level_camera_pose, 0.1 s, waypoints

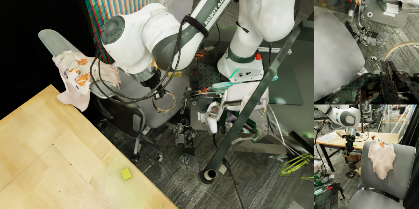R 24 634 383, 35 93 11, 22 3 -98, 7. Camera 686, 1 89 46, 100 -1 0
R506659346535593511522503402007

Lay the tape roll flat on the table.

R499657323541591502504500400000
